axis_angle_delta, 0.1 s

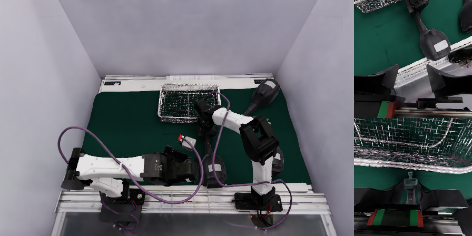R 324 -86 17, 26 1 -97, 10 -100 1, 40. L 89 29 183, 60 -29 -74, -36 -93 7, 86. Camera -172 13 964, 54 6 -84, 5 -100 -4

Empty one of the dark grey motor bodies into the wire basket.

right position: 0.3 -3.2 1.1; rotation: 0.05 -0.17 -0.98 11.6; gripper: 0.0
left position: -1.8 -2.5 -1.7; rotation: 0.39 -0.27 0.88 1.8
